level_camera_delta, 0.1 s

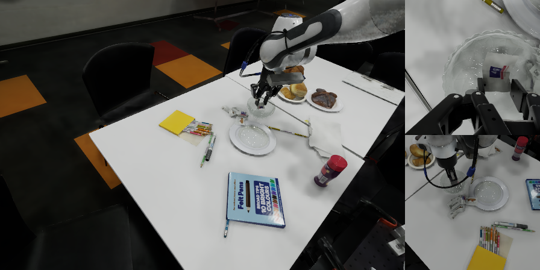R 306 540 755, 0 100 -2, -97 0 -23, 38. Camera 603, 6 71 70, 100 -9 0

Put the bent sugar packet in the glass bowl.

R501516514502498500462
